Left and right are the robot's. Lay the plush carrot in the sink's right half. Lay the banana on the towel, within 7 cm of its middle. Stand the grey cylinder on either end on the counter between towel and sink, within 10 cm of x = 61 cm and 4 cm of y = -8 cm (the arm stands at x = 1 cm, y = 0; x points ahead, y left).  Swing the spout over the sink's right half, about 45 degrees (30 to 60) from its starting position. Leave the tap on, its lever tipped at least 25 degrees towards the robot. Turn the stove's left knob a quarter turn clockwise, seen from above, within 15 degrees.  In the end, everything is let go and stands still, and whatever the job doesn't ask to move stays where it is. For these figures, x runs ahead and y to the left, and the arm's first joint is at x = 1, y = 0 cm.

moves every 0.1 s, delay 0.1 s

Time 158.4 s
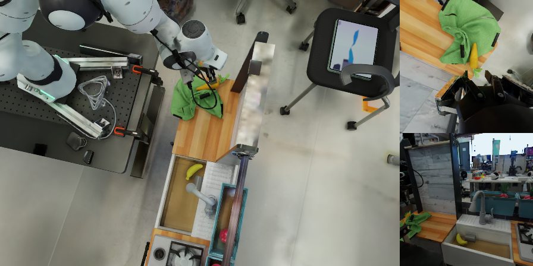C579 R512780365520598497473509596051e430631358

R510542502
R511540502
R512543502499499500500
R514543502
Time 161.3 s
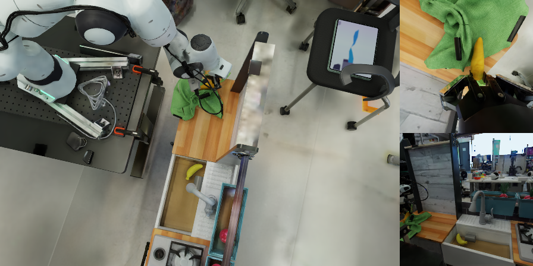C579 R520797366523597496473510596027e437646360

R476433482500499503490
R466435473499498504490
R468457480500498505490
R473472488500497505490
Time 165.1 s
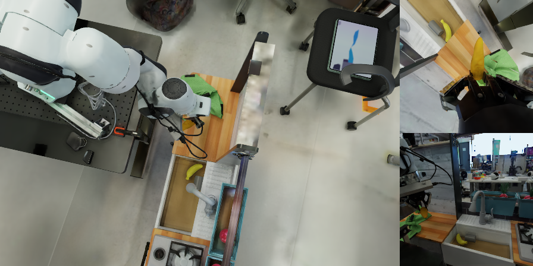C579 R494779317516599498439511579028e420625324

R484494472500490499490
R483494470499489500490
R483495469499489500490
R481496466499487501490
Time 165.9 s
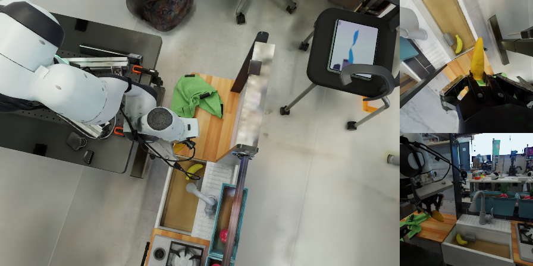C579 R483778294515599500423512563027e409625308

R487500471499490501490
R488501469499489501490
R489502467500488501490
R489503462500487501490
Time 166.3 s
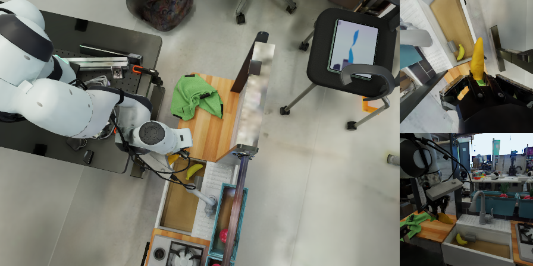C579 R476778284513599500417511554027e403625302

R492503468500490500490
R492504466500490500490
R491504466500489500490
R490504462500487500490
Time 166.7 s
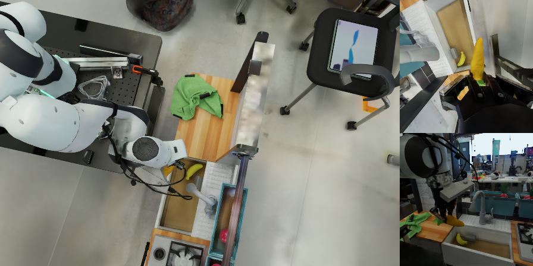C579 R472778274513599500412511547027e398626297

R493503468500490500490
R493504465500489500490
R494505464500488500490
R493506460500487500490
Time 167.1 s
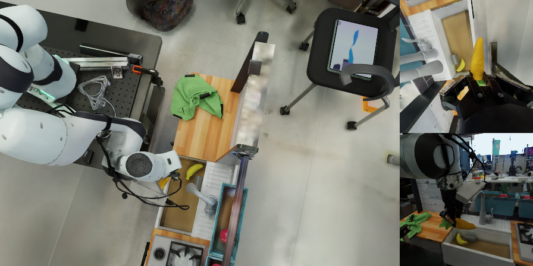C579 R466779262511599501407510536027e392628292

R496506467500489500490
R500510465500490500490
R505514463501490500490
R508517459501489500490
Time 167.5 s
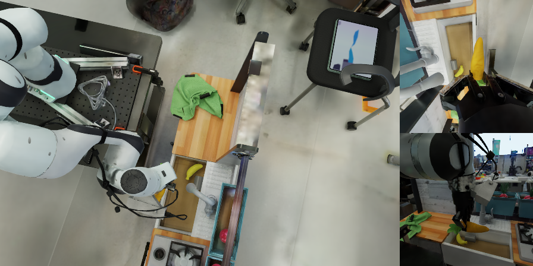C579 R462780251510600501404509526027e388632287

R509516466502491500490
R516521467503494499490
R522525469504497499490
R528529467505498499490
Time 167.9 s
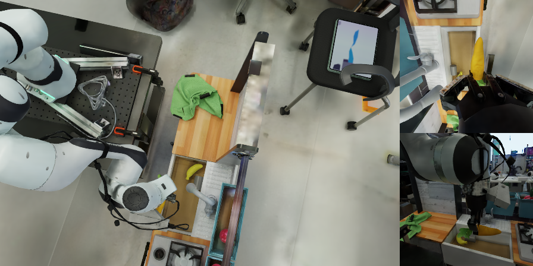C579 R462784241508600502402508519027e387639283

R527526474504499499490
R529530476505499498490
R532534478505499499490
R535538477506499499490
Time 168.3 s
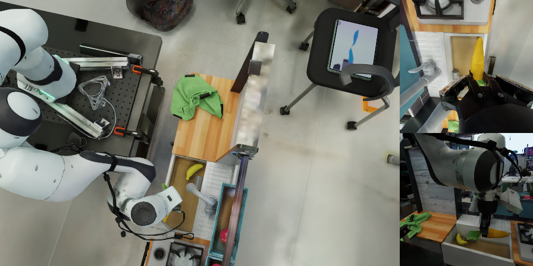C579 R467792232507600504402507517027e389651279

R532532482505500499490
R529538487504500498490
R526543491503500498490
R522542494503500498490
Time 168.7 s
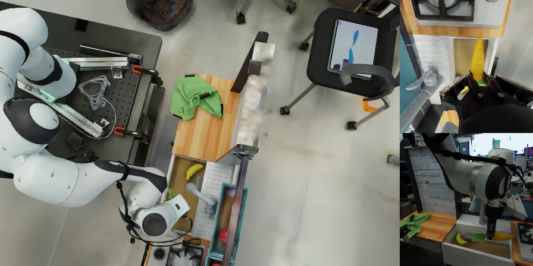C579 R472800228507600507402506517027e393662278

R519546497
R516550499
R513545500
R512544500
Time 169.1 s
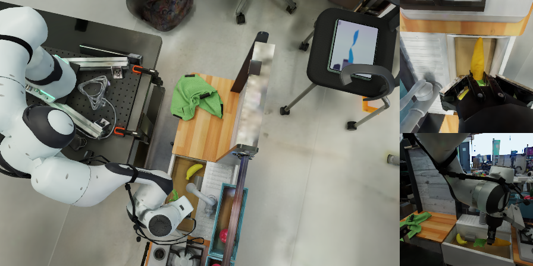C579 R475812228508599509402506517027e396675278

R512542500
R512535499
R511530499
R510520499
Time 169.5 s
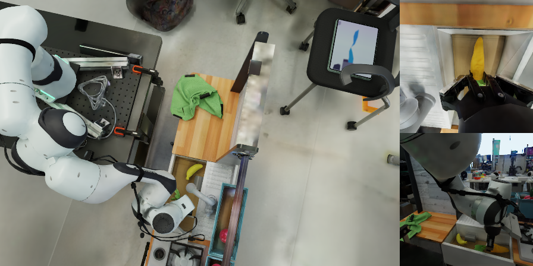C579 R476823229508599509402506517027e398685280

R509511498
R507505498500500500521
R506502499500500500521
R506502500500500500521
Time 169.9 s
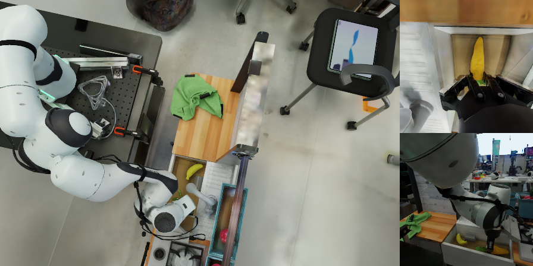C579 R477826228508599508402507517034e400690282

R505503502501500500514
R504503502501499500505
R503503501
R501502500
